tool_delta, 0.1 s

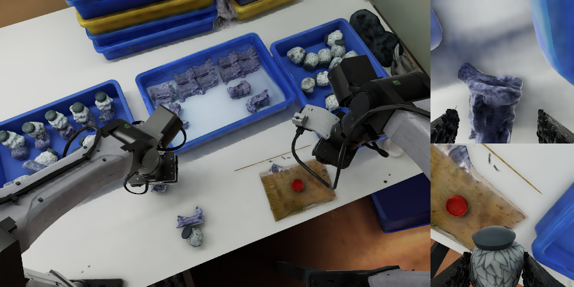R 245 577 191, 0 100 0, 56 0 83, 40. L -139 669 159, 0 100 1, 100 -1 8, 61. Camera 702, 0 94 35, 100 0 0

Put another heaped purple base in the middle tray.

R487537502500499499493 L494495518502498500499
